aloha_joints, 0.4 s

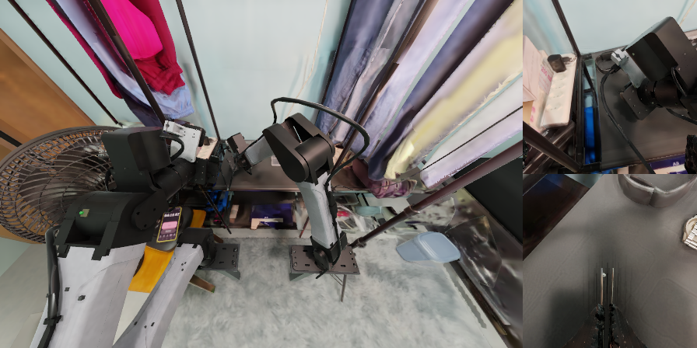R joints 41 122 72 5 5 5, 417 146 38, 60 39 -70, 55 -83 0, 6. L joints -2 23 46 -48 0 12, 202 181 280, 90 -4 -43, -13 -97 -19, 94. Camera -96 -4 564, 64 3 -77, 3 -100 -2
[-0.035, 0.409, 0.801, -0.832, 0.005, 0.207, 1.00, 0.707, 2.122, 1.257, 0.090, 0.080, 0.082, 0.07]

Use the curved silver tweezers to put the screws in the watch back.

[-0.035, 0.409, 0.801, -0.832, 0.005, 0.207, 1.00, 0.713, 2.131, 1.247, 0.113, 0.085, 0.086, 0.07]
